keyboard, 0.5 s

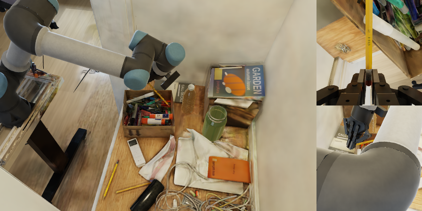R -50 884 750, -39 87 30, -62 -1 -78, 6. Camera 1054, 0 82 57, 100 0 0

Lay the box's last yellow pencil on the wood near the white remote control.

> a6 r27 s12 k6 e4 l8 x6
